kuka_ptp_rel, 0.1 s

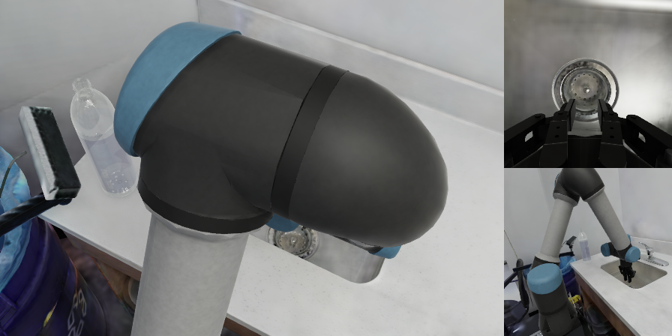R joints -182 -59 123 -154 -90 -2, 490 117 -65, -1 0 -100, 0 -100 0, 28. Camera 7 14 818, 52 23 -82, 41 -91 1

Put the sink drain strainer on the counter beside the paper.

PTP_REL {A1 0.03, A2 0.84, A3 -0.06, A4 -0.78, A5 0.00, A6 0.03}
GRIP(27.6)
